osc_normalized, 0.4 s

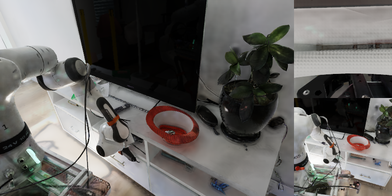R 598 -108 -181, 93 -17 -34, 19 98 3, 18. Camera -173 -640 685, 72 44 -54, 48 -88 -8

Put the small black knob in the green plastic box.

[-0.001, 0.002, 0.000, 0.000, 0.002, -0.004, 0.99]
